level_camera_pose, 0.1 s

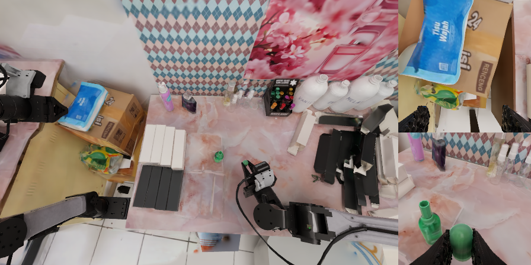R 151 558 104, -33 33 89, 93 -7 37, 18. L -434 412 240, 2 89 46, 100 0 -5, 59. Camera 712, -2 93 37, 100 2 0
R538639276467533589593493537018 L391603310502589546600500495059

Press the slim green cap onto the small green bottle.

R537638275468527591594500533000 L392603310502589546600500495060
